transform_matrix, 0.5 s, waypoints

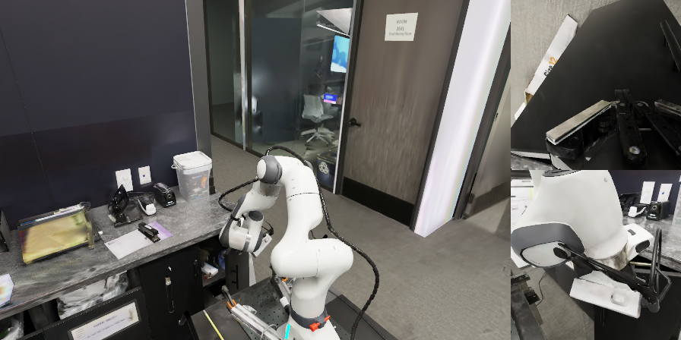R 577 -70 -95, 46 -3 -89, -34 92 -21, 1. Camera -542 554 923, 77 -49 -40, -54 -84 0
matrix: -0.822 -0.342 0.455 0.577 -0.398 0.917 -0.030 -0.070 -0.407 -0.206 -0.890 -0.095; gripper: 0.001

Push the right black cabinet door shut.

matrix: -0.795 -0.254 0.551 0.625 -0.314 0.949 -0.016 -0.034 -0.519 -0.186 -0.834 -0.110; gripper: 0.000
